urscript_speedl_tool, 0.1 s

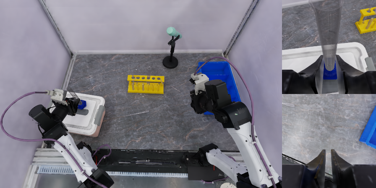R 212 702 349, -28 71 64, 92 0 40, 11. L -346 727 396, 28 20 94, 96 0 -29, 19. Camera 967, -3 87 50, 100 4 0

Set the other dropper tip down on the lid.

speedl(in_tool([0.000, 0.000, 0.000, 0.00, 0.00, 0.00]), a=5) # right
rq_move(221) # right
speedl(in_tool([-0.017, 0.001, 0.003, 0.00, 0.00, 0.00]), a=5) # left
rq_move(255) # left
